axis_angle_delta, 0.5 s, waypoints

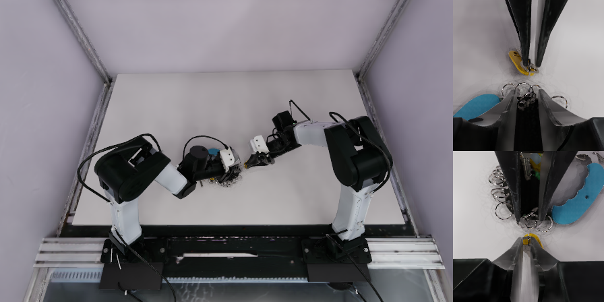R 291 -58 44, -23 87 -43, 92 34 19, 3. L 281 -13 30, 35 -88 -33, -94 -34 -11, 20. Camera -115 -1 853, 49 3 -87, 0 -100 -3

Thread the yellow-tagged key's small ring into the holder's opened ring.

right position: 0.0 0.0 0.0; rotation: 0.45 -0.82 0.36 0.9; gripper: 0.0
left position: 0.0 0.0 0.1; rotation: 0.09 -0.92 0.38 2.6; gripper: 0.6
